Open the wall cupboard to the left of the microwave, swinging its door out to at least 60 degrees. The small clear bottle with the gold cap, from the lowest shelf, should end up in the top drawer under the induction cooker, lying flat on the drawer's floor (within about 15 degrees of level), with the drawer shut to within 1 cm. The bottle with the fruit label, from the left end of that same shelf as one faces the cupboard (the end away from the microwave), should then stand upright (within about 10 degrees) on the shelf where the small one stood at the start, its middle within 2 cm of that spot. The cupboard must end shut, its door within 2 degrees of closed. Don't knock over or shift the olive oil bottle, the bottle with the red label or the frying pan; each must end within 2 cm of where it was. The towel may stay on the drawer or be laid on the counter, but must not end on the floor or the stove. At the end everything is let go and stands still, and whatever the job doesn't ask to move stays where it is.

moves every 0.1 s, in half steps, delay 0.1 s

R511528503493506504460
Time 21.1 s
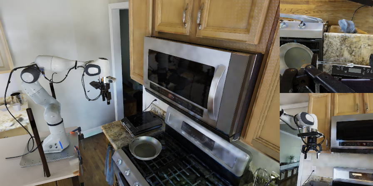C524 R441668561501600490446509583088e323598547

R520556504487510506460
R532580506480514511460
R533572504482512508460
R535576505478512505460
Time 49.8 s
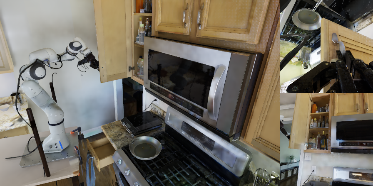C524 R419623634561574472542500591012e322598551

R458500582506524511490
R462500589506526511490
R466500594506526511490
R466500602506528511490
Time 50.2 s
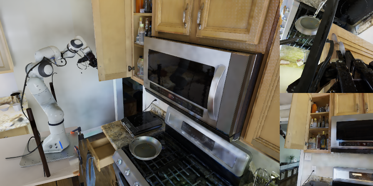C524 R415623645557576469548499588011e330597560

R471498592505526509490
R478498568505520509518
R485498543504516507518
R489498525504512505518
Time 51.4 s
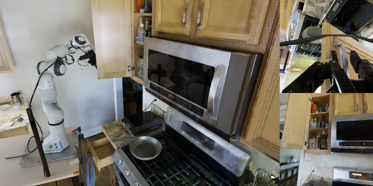C524 R411623656549579464558500581029e342598573

hold
R489474525499490498500
R480450553499480498500
R454442540500470500500
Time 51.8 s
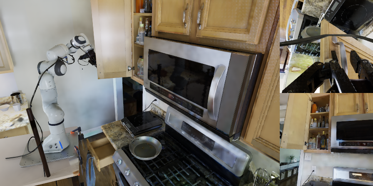C524 R410620659552578466556499583029e342599574

R435448515499464504500
R427454484499462504500
R426458455499458504515
R430464435499456503515
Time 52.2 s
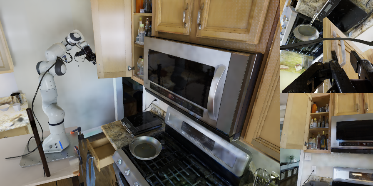C524 R400612662555579475543499590032e338598571

R439472423500456500512
R474480410499458496500
R505486401498458494500
R527490398497460492500
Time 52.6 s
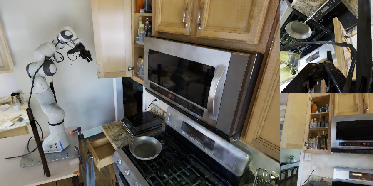C524 R393605653560579486524499597045e327597558

R544496399499462492500e408526377
R553500405499464492500e420530385
R556502408502464493500
R543508427501472496500
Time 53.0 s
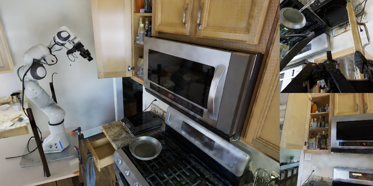C524 R400601641564576493511500599045e319599545

R545506432502472493500
R549504439501470491500
R557500437503466491500
R547502444503472491500
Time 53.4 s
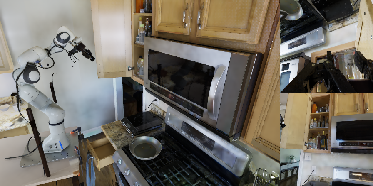C524 R409598631568574501499500600045e314602535

R553500444503472489500
R559496449503472484500
R569492448503470482500
R557498456503474484500
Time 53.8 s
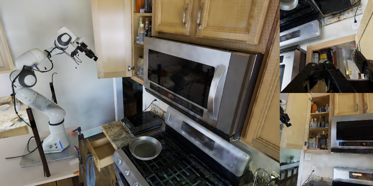C524 R418595624571570509488498599045e313604528

R558496458503474484500
R563494460504474482500
R572490457504472480500
R558496464504476482500
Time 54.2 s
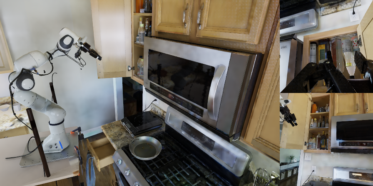C524 R429591618575564517479498598045e313606524

R558496466504476482500e493520460
R559492468504474482500e496520463
R566488465506474479500
R556492467504476482500
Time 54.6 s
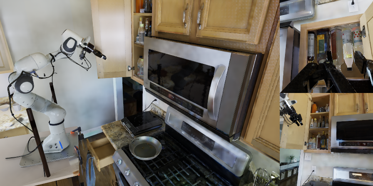C524 R438589614578558524472498596045e314606521

R549494469505478484500
R539496477503480484500
R532496481504480486500
R526498483504482486500
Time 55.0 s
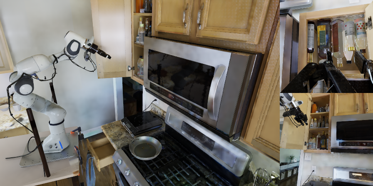C524 R448586609579552531465499594044e317607518

R521498487503484489500
R515500489503486489500
R511502490503486491500
R511502490503486491500
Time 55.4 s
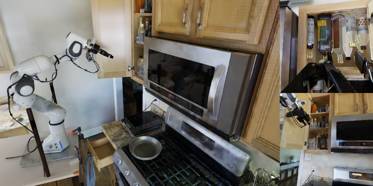C524 R452585607580550534462499592044e318607517

R511502490503486491500
R511502490503488491500
R506504494504488492500
R501506496502490493500
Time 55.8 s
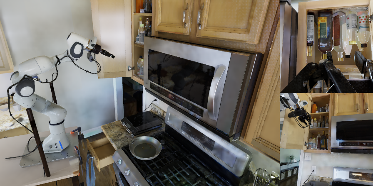C524 R455584606580548536459500591044e320607516

R497506497503490495500
R495506497503492495500
R495506497503492495500
R495506497503492495500
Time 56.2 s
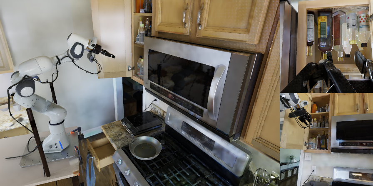C524 R455584606580547537458500591044e320607515

R495508497503492497500
R492506496501494497500
R493504498
R494502500
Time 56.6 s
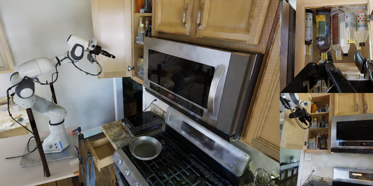C524 R454585605580545540456500590044e320608514

hold
hold
hold
R503498501
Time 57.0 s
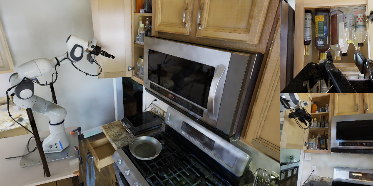C524 R454585606580545540455500589044e319609513

R503498501
R503498501
R503498501
R503498501
R503498501
R503494503e499494509
R501484508497502497500e492490521
R497468518496504493500e484482541
R495454529492504490500e473474566
R498446545490506489500e468466593
R506448561486506490500e468460618
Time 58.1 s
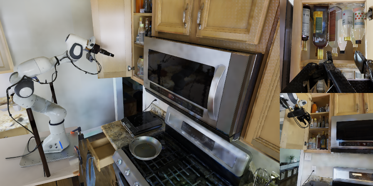C524 R452581609581543540455503589044e318607517

R520456580484506491500e478456638
R536468596482504491500e495456651
R557486608483504493500e514458657
R575506612485500499500e535464657
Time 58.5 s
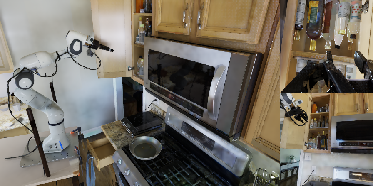C524 R451575622584541536456513589044e314602533

R594522612489498504500e556470650
R611534604494496506500e577476637
R621542592499494509500e592482619
R627546578504494511500e602488599
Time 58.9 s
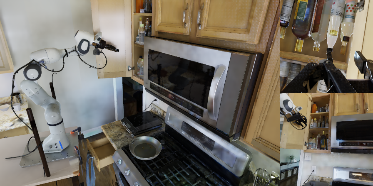C524 R461580639583544535454519587044e319598553

R627542559511492513500e608492578
R623534541515492514500e607498557
R614522525519492513500e601500538
R601510513520494510500e592502522
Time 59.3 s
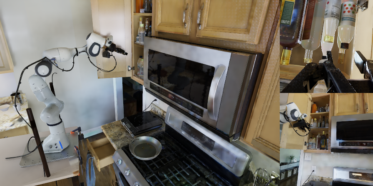C524 R480589649578548540449512585044e334597565

R584500506521494508500e580502511
R566494501519496506500e563504504
R544492500515496506500e544502500
R527490499509498503500e527502499
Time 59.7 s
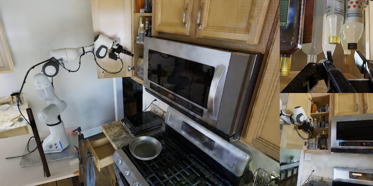C524 R490591649576548545447504585044e342597567

R513490500507498502500
R506492500
R504494499
R505496496
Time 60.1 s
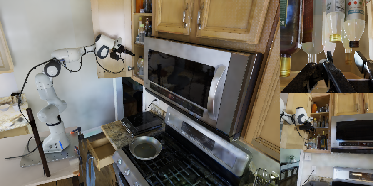C524 R492590650575547546446502584044e345597567

R505496496
R505498496
R503498497
hold
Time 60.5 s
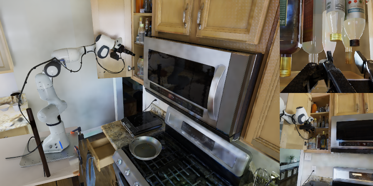C524 R492590649575547547447500584044e345597567

hold
hold
hold
R519520513501492497500
R540538525504486494500
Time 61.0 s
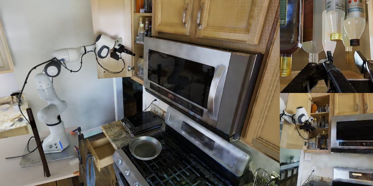C524 R492590649575547548446500584044e346598567

R540536525504486494500
R551548532508484493500
R555554539508480491500
R540542537508482491500
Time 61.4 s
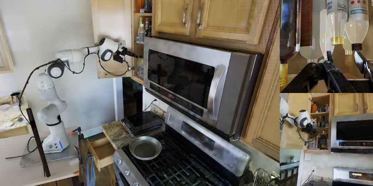C524 R499596652572543555440500580044e353598565

R542538543504488494500
R541528547503494497500
R532516544
R534514546
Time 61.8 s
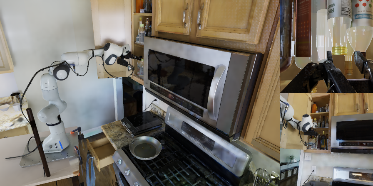C524 R505601656570541559435501576044e362600564

R535514541
R528512533
R527514531
R524512528
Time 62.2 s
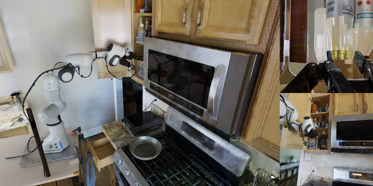C524 R509603660569541560435500576044e368603563

R522510528
R515508525
R512508523
R511508522
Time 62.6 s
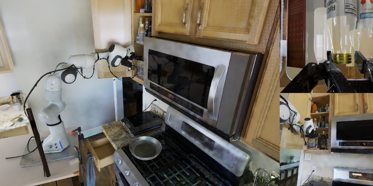C524 R512604662569541560435500576044e372604564

R511508520
R510508518
R509508516
R510506511
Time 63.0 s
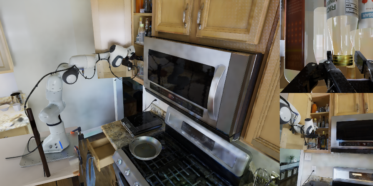C524 R513605663569541560435500576044e374605564

R509506508
R507504508
R503506509
R503506509
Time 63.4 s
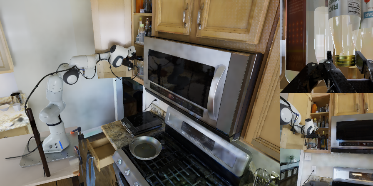C524 R514605663569540560435499576044e375605564

R501506510
R501506510
R501506510
R503504508
R501500504
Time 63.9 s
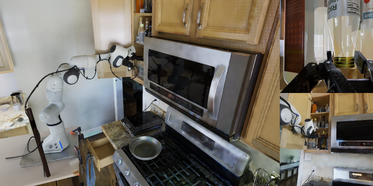C524 R514606664570541559435500576044e375606565

hold
hold
hold
hold
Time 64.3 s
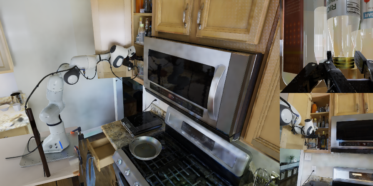C524 R514605664570540559436500577044e375606565

hold
hold
R499502498500500500460
R499502498500500500460
R499502498500500500460
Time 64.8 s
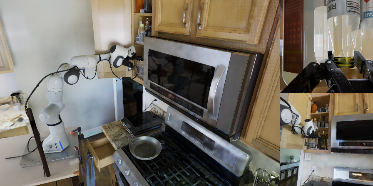C524 R515605664570540559436500577038e375606565

R498502501500500500466
R498502501500500500466
R498502501500500500466
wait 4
R492484496
R489466491
R465460472
R442456452
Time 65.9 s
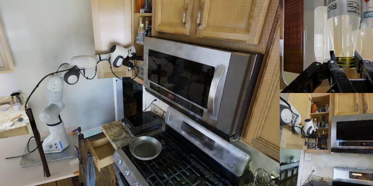C524 R514605664570540559436499577034e374605565

R439458449
R425466439495500497490
R415476435493500498490
R415484435491500499490
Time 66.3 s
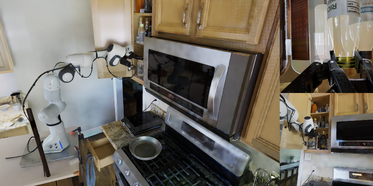C524 R508600657569539561435496576034e364601564

R412490430489500499490
R408492427489500499490
R405494424491498499490
R419490434493498498490
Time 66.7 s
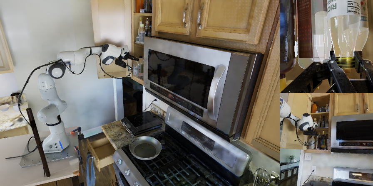C524 R498601649568541561435496576034e350598566

R422502437492492501490
R422516444492486507490
R418530445491480511490
R431520458494482508490
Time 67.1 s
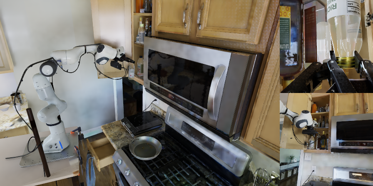C524 R489606639564547561432496574034e338597568

R432522461494480508490
R430528466495476510490
R425536466494474515490
R436524473495476510490
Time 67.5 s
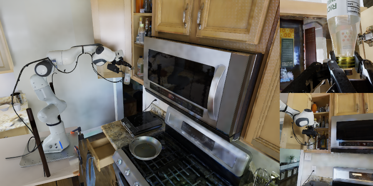C524 R482615631554555564427492568034e332597567

R438524472497476509490
R434526473497474511490
R429534469496472514490
R439520476499476511490
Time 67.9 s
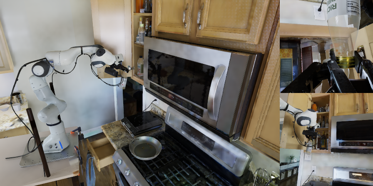C524 R475623625542562566422487561034e330597566

R439522474497476509490
R436526473497474511490
R430534468494470515490
R441526473495476510490
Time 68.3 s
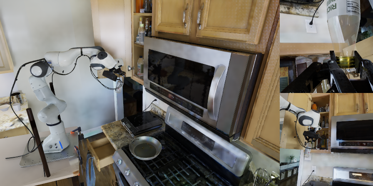C524 R468631619529567568418481554034e329597564

R444528470492476509490
R444534470492474509490
R439542468489472512490
R449532475492476509490
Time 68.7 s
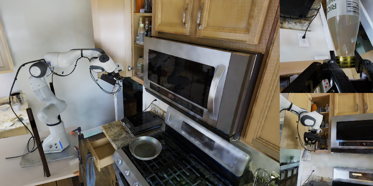C524 R462639614519571568415477548034e330597563

R455536473492476509490
R457540472491474509490
R453550467487472511490
R462536475490476508490
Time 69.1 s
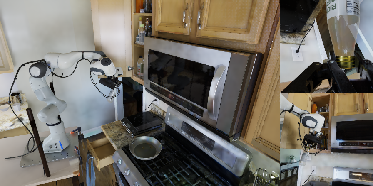C524 R455650607506577563413473541034e331597562

R465540476489478506490
R464544474487476506490
R460554469484476508490
R466542475487478506490
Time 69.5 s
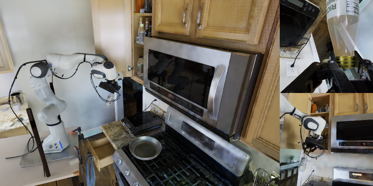C524 R451660602497582557411472536034e333596562

R470546478485478505490
R470550480482478504490
R470560478478476503490
R474546485484478501490
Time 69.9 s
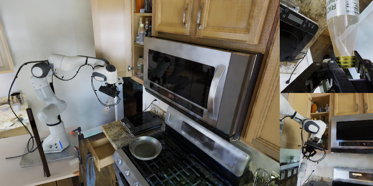C524 R447671597489587548410471532034e335596561

R480552485483480499490
R486558484480480496490
R487570479475478496490
R489554485480480496490
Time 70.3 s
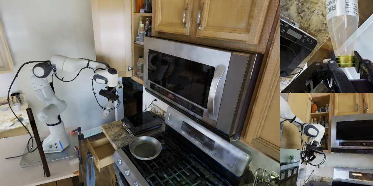C524 R444680594484591539408472528034e337596562

R489556485480480496490
R490560482478480497490
R489568478475478496490
R491556484480482496490
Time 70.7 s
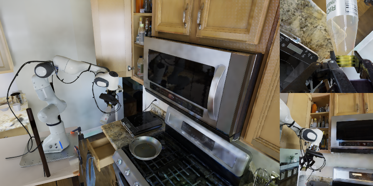C524 R442694590481595525406475524034e339596562

R491558484480482496490
R490560482478480497490
R489570478473480496490
R491554486478482497490
